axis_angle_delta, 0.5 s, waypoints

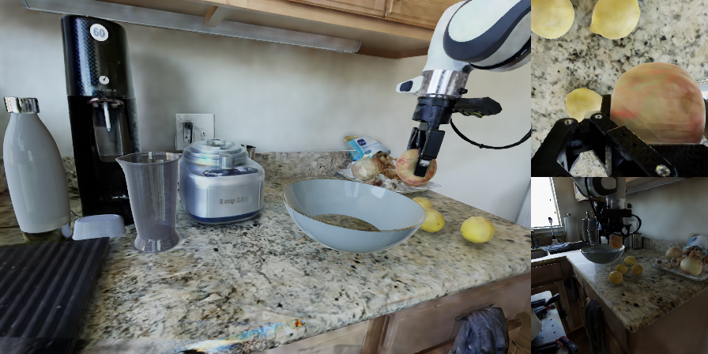R 486 97 155, -1 11 -99, -78 62 7, 74. Camera 79 658 307, 87 -38 -30, -39 -92 6

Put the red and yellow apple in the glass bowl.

position: -0.2 14.4 -2.7; rotation: -0.96 -0.07 -0.28 5.7; gripper: 3.3
